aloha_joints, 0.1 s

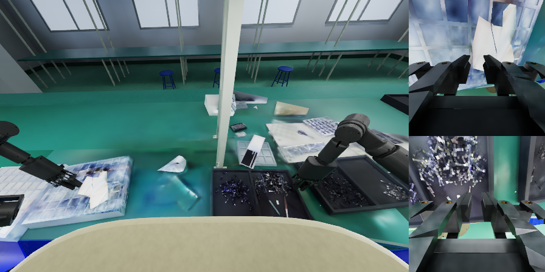R joints -43 37 49 -106 69 108 47, 420 -429 116, 0 0 -100, -14 -99 0, 17. L joints -124 -45 94 -60 -57 106 4, 452 667 105, -3 -33 -94, 18 -93 32, 24. Torso joints 93. Base. Camera 113 -1 746, 73 2 -68, 0 -100 -3
[-2.163, -0.783, 1.634, -1.050, -1.000, 1.857, 0.076, 0.30, -0.754, 0.651, 0.854, -1.849, 1.199, 1.878, 0.818, 0.22, 0.093, 0.000, 0.000, 0.000]

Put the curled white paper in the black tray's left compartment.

[-2.191, -0.777, 1.630, -1.122, -1.022, 1.915, 0.031, 0.33, -0.754, 0.651, 0.854, -1.849, 1.199, 1.878, 0.818, 0.25, 0.093, 0.000, 0.000, 0.000]
